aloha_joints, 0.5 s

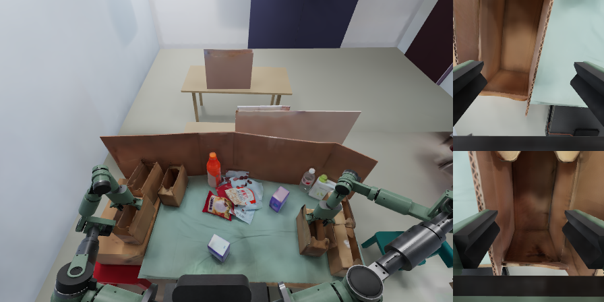R joints -12 13 7 -113 93 79 56, 360 -495 195, -1 1 -100, -12 -99 0, 63. L joints 35 62 -79 -110 -72 142 -67, 414 457 270, 1 0 -100, 4 -100 1, 75. Camera -77 -31 1254, 67 0 -75, -1 -100 -1
[0.603, 1.089, -1.375, -1.920, -1.253, 2.478, -1.167, 1.00, -0.209, 0.229, 0.122, -1.976, 1.629, 1.373, 0.976, 0.83]

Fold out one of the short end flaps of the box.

[0.603, 1.093, -1.373, -1.926, -1.256, 2.480, -1.176, 1.00, -0.151, 0.320, 0.029, -1.953, 1.655, 1.365, 1.026, 0.88]
